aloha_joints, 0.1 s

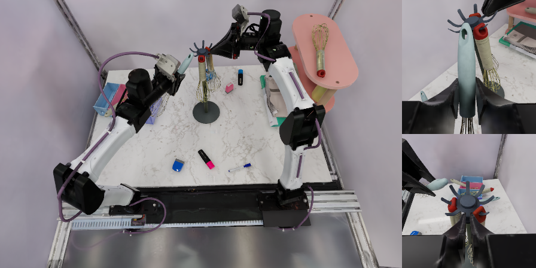R joints 12 117 123 -12 -70 -4, 458 -40 409, 11 99 -1, 99 -11 -1, 6. L joints -27 75 68 4 11 15, 385 85 371, 79 -62 -5, -61 -76 -24, 24. Camera -182 3 956, 48 2 -88, -2 -100 -3
[-0.470, 1.302, 1.189, 0.067, 0.195, 0.264, 0.28, 0.215, 2.041, 2.152, -0.206, -1.223, -0.077, 0.07]

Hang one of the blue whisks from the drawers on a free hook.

[-0.463, 1.312, 1.209, 0.148, 0.176, 0.275, 0.00, 0.215, 2.041, 2.152, -0.206, -1.223, -0.077, 0.03]
